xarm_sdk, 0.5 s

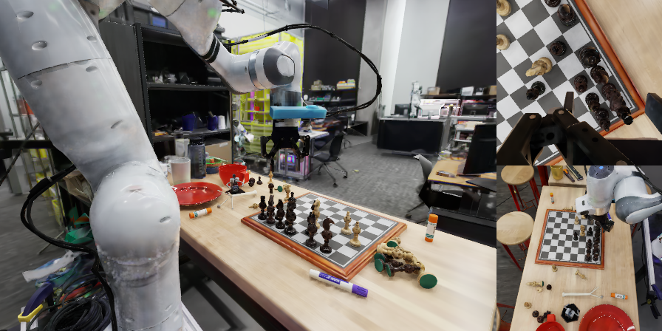R 428 62 203, -8 -13 -99, -83 56 0, 68. Camera -103 -384 399, 64 73 -26, 75 -66 0
arm.set_servo_cartesian([428.2, 61.5, 202.6, -179.9, -8.7, -124.3])
arm.set_gripper_position(688)

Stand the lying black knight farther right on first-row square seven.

arm.set_servo_cartesian([426.4, 61.5, 201.7, -179.9, -8.6, -124.3])
arm.set_gripper_position(692)
